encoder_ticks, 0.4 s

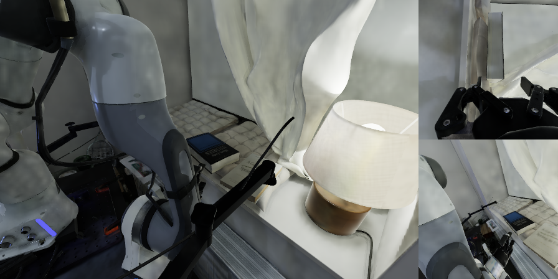R joints -34 40 -14 -139 102 83 -88, 458 -122 89, 82 57 0, -1 1 100, 79. Camera 205 -550 537, 47 71 -52, 84 -55 0
1665,2505,1890,471,3206,2987,1042,79

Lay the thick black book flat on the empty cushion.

1674,2526,1883,492,3205,2977,1050,80
